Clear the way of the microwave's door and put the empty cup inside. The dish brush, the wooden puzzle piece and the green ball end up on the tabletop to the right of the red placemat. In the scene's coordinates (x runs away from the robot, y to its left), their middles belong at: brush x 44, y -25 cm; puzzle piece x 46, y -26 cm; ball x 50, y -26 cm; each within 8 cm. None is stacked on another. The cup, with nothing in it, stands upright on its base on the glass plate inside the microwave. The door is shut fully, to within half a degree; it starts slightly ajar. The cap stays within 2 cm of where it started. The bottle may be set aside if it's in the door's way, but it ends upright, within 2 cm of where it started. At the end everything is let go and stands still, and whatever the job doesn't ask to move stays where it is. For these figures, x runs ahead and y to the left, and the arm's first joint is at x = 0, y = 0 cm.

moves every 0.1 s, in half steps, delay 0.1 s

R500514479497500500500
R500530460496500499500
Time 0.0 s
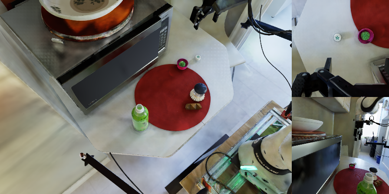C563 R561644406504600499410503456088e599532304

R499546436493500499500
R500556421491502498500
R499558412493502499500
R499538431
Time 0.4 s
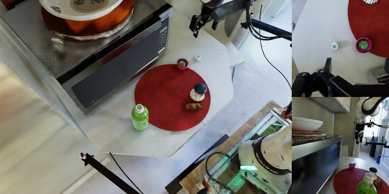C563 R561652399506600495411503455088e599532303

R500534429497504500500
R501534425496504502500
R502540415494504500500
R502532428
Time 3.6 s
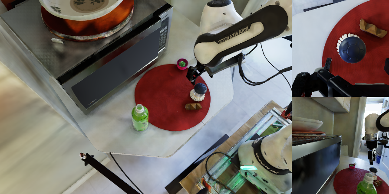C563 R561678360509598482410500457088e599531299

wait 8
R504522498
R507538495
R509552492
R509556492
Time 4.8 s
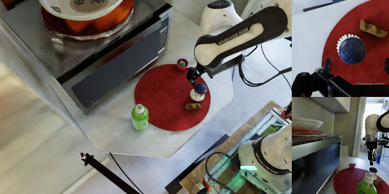C563 R562682359509598482410500457088e598531301

R508552494
R505544497
R503536497
R501528498
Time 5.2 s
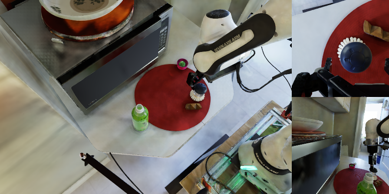C563 R563687358509598482409501458088e595533304

R500526497
R500524497
R500524497
R500520497
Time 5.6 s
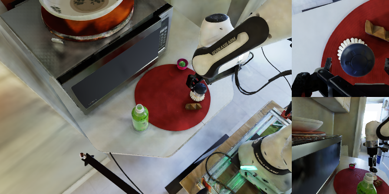C563 R563690357509598482409501459088e593534306

R500516497
R498510499
R500506500
R500504500
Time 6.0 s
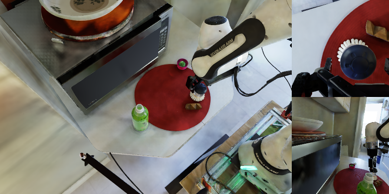C563 R563692357509598482409501459088e592534307

R500504500
R500504500
hold
hold
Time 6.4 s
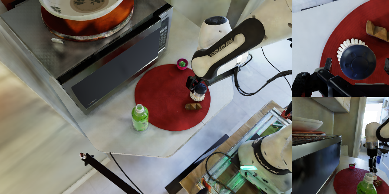C563 R563692357509598482410500457088e592534307

hold
hold
hold
hold
R500500500500502500460
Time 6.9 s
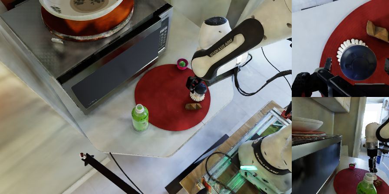C563 R563692357509598481410500457087e592534308

R500500500500502500460
R500500500500500500460
R500500500500500500460
R500500500500500500460
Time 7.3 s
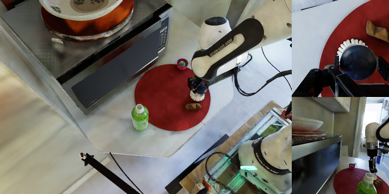C563 R563692357509598481410500457059e592534308

R500500500498500499460
R500500500498500499460
R500500500498500499460
hold
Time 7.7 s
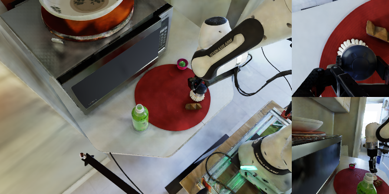C563 R563692357509598481410500457059e592534307

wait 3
R500474506
R502450510
R520440533500494500490
R539434552502488501490
R559434566503484500490
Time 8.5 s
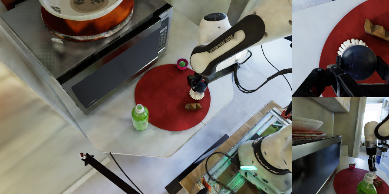C563 R564687361509598481411499455059e594534307

R575450575503480500490
R578464578501478498490
R578478578501478498490
R561486561500482497490
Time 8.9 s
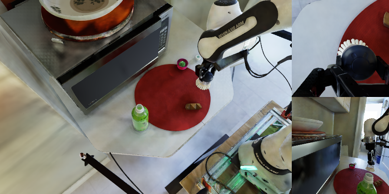C563 R572683371509598482415498448059e597533307

R560492562501480496490
R562496566500478494490
R570498576500476494490
R562498563500482494490
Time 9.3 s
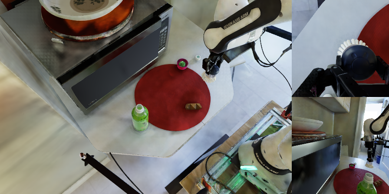C563 R581682381510598484420499440059e597535311

R566500567500482494490
R566500570500480494490
R568500571498478496490
R560500562498482496490
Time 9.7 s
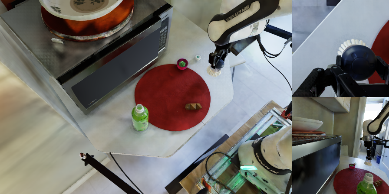C563 R587683389511598485424499435059e597536315

R549514547500486494490
R538524535500488494490
R529530528500490494490
R525528526501490496490
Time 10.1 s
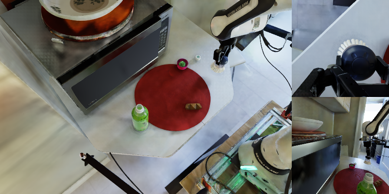C563 R593686394513598483428498431059e596539320

R520520525503492497490
R516516521504494498490
R513514519504496498490
R511514515
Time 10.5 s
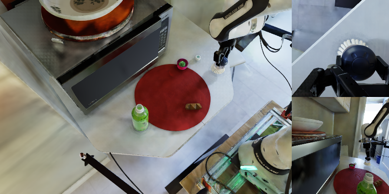C563 R594689395514598483429498430059e595541323

R510516513
R510516513
R507514514
R507508514
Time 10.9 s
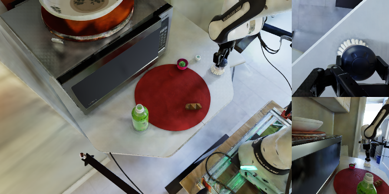C563 R594692395515597483429499430059e594542325

R505504512
R505500512504498501522
R505498512504498501522
R505498512504498501522
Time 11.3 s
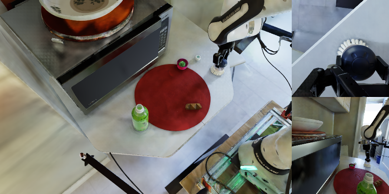C563 R595693396515597483429499429066e594543326

R505498512504498501515
R503498508503498500506
R503500505
hold
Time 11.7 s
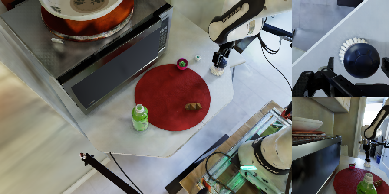C563 R595693397515598484429499429081e594543326

hold
hold
hold
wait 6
R497478503
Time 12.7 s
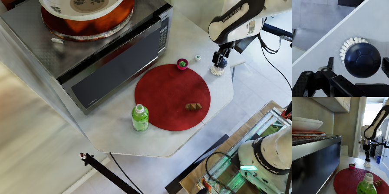C563 R595693397515598485430500429081e594543326

R493456505
R483420501500498500500
R472388489499496502500
R457402458499486502494
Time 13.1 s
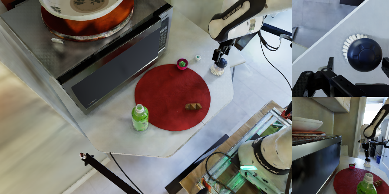C563 R593685400516598487432501427081e595541322

R445430429499480502494
R443464406499476502500
R445492389496472502500
R448506389499472502500
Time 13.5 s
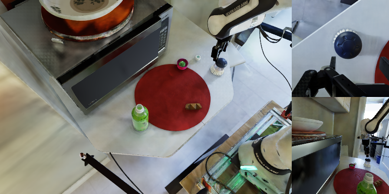C563 R585681391517598488442500418075e596536315

R449510396500472503500
R450508399502472504492
R448506400502470504492
R450504405502470504493
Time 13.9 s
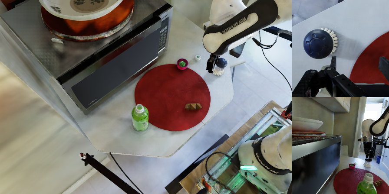C563 R578684380518598490454500411067e596535310

R450504402503470503500
R451506403502470501500
R453506404502472501500
R452506406502474501492
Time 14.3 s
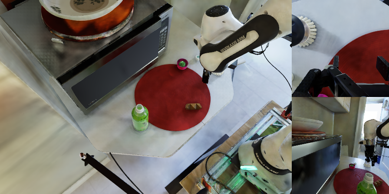C563 R570687368520598493470499405067e595533307

R452506406503474503492
R453506407503474503494
R456504413502476501500
R463502421503480500500
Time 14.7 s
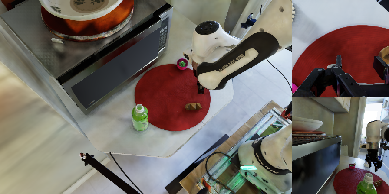C563 R561691355521598496487499401058e593533304

R469498434503484500500
R477496444503488500500
R484496454502490501500
R487494463503494503494
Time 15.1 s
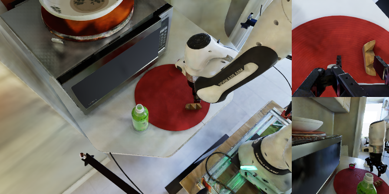C563 R556692348521598498496499400058e591533302

R490494468503496503494
R492492469503496500495
R493492471
R493494471503498500500
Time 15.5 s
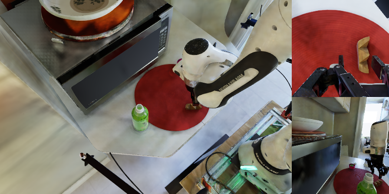C563 R555692345521598499500499400052e590533302

R493494471503498500500
R495494475
R498492480
R502492486
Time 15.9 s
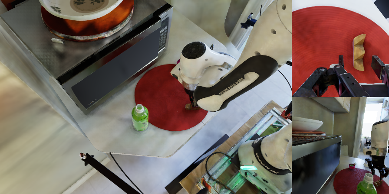C563 R553693343522598499503499400052e590533301

R503492487
R505492488
R505492488
R503492490
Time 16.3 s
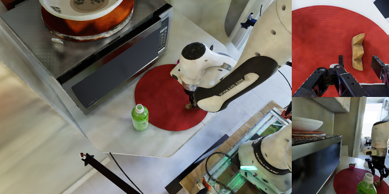C563 R554693342522598499502499400052e590533301

R502490491
R501492496
R501494498
hold
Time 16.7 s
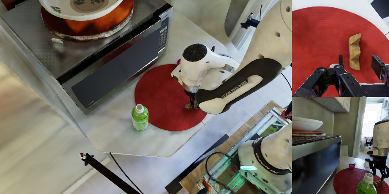C563 R554692341521598500501500400052e591532300

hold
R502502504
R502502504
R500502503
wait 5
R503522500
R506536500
